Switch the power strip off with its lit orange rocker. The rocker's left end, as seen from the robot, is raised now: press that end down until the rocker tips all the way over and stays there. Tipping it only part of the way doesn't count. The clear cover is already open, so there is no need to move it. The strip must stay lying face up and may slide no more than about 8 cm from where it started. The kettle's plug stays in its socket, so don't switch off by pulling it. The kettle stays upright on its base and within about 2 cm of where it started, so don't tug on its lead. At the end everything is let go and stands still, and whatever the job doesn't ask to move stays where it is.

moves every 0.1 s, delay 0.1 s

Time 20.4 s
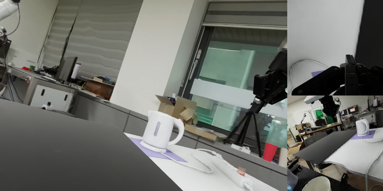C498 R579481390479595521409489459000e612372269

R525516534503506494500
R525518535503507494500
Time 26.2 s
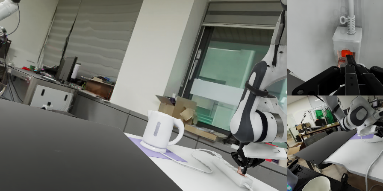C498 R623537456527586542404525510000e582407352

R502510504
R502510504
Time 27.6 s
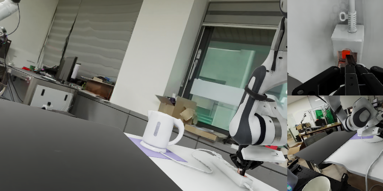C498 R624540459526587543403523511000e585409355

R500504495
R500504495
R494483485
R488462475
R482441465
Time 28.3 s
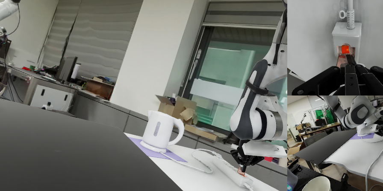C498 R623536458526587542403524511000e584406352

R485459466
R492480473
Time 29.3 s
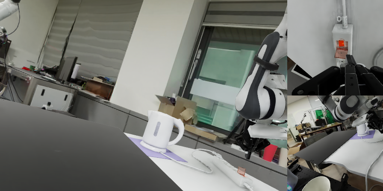C498 R618520448525588541403524509000e580392339

hold
R501501502
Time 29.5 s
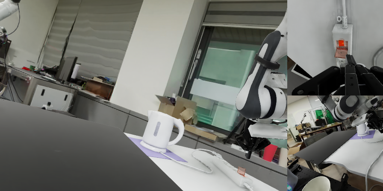C498 R618519447525588541403524509000e580392339

R501501502
R501501502
R501501502
R501501502
R501501502
R501501502
R501501502500501500540
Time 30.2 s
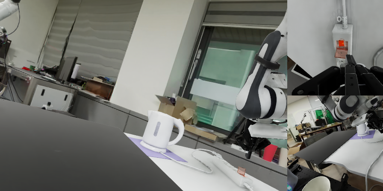C498 R618520447525588541403524509000e580392339

R501501502500501500540
R501501502500501500540
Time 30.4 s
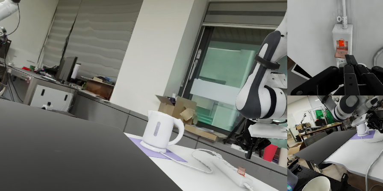C498 R618520447525588541403524509003e580392339

R501501502500501500540
R500501502500501500540
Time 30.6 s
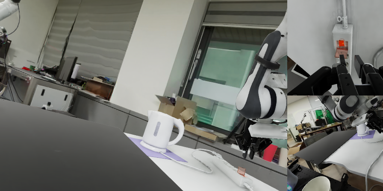C498 R618519447525588541403524509026e580392339

R500501502500501500540
R500501502500501500540
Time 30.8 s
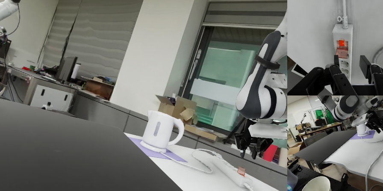C498 R618520447525588541403524509045e580392339

R500501502500501500538
R500501501500500500529
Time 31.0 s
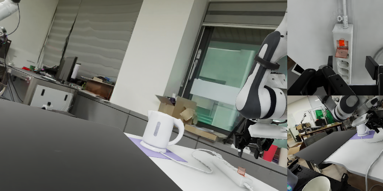C498 R618520448526588541403524510063e580392339

R500501500500500500520
R500500500500500500511
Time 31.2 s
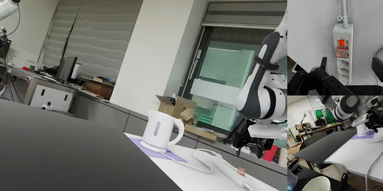C498 R618520448526588541403524510081e580392339

hold
hold
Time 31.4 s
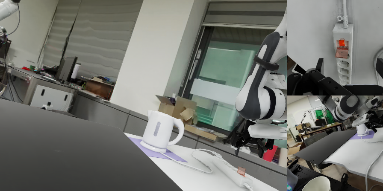C498 R618520448526588541403524510087e580392339

hold
hold
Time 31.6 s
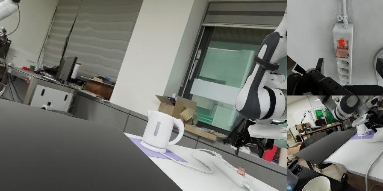C498 R618520448526587541403524510087e580392339

hold
hold
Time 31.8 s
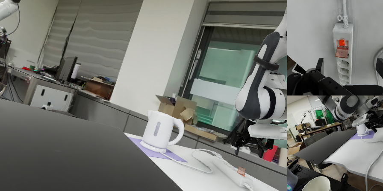C498 R618520448526587541403524510087e580392339

hold
hold
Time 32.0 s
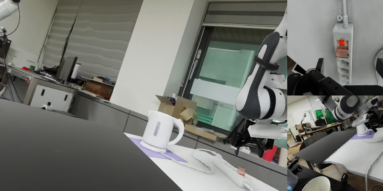C498 R618520448526587541403524510087e580392339

hold
hold
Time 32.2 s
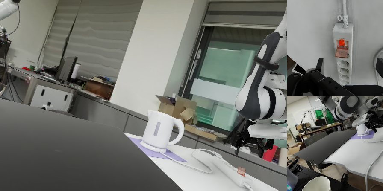C498 R618520448526587541403524510087e580392339

hold
hold
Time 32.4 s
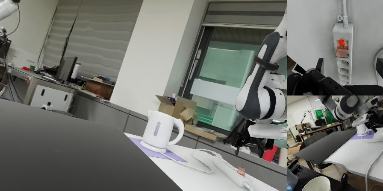C498 R618520448526587541403524510087e580392339

hold
hold
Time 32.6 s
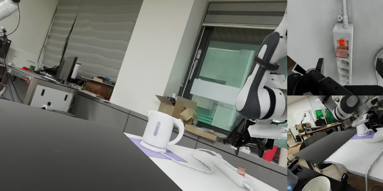C498 R618520448526587541403524510087e580392339

done
